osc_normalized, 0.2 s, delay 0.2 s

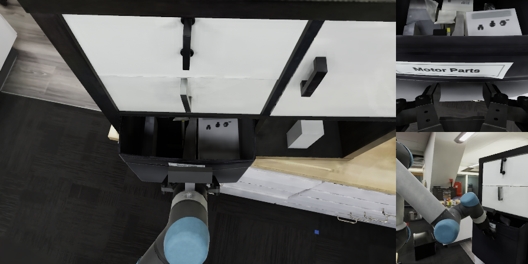R 562 -77 275, 59 9 -80, 14 -99 0, 51. Camera 402 -115 1051, 34 5 -94, 17 -99 1

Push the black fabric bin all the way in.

[0.058, 0.007, -0.001, 0.003, -0.021, 0.000, -0.20]
